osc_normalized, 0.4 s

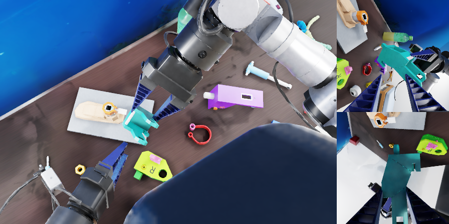R 331 -52 223, -8 78 -63, -74 -47 -48, 45. L 285 26 209, 53 -78 -34, 22 -26 94, 48. Camera 136 6 878, 25 -15 -96, -52 -85 0

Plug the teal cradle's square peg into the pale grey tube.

[0.000, 0.000, 0.000, 0.000, 0.000, 0.000, 1.00, -0.046, -0.014, 0.070, -0.336, 0.291, 0.088, 0.03]
